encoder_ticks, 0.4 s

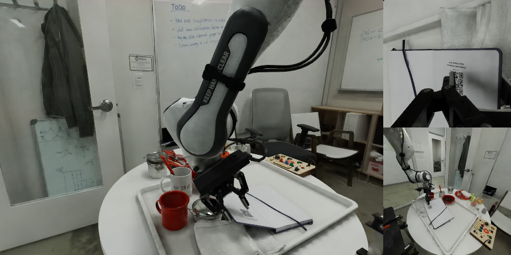R joints 35 51 -8 -105 -7 127 50, 458 175 77, -31 -41 -86, 20 85 -48, 51. Camera 128 499 425, 85 -47 -23, -49 -87 -1
2446,2633,1952,855,1966,3495,2621,51

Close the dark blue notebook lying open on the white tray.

2290,2429,1994,618,2053,3626,2393,51
